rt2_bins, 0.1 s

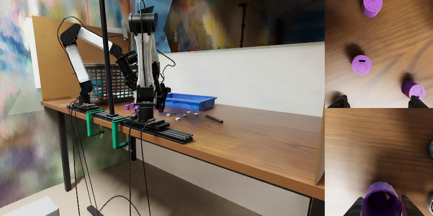R 246 -110 37, 41 6 -91, 12 -99 -1, 27. L 233 76 129, 25 -37 -89, -45 -86 23, 44. Camera -519 -792 242, 74 64 -20, 66 -75 0

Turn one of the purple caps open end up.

0 129 128 126 129 127 128 201 127 128 127 136 121 124 141
